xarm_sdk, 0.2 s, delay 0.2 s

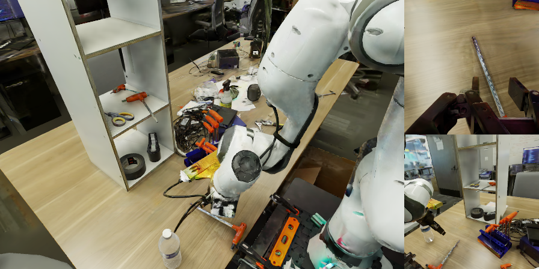R 388 89 168, 41 -14 -90, -19 -98 7, 36. Camera 99 461 855, 50 -58 -65, -75 -66 0
arm.set_servo_cartesian([387.6, 88.6, 168.2, 175.6, -25.3, -9.2])
arm.set_gripper_position(379)

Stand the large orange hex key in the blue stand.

arm.set_servo_cartesian([368.1, 70.0, 147.9, 178.8, -18.0, 2.0])
arm.set_gripper_position(375)
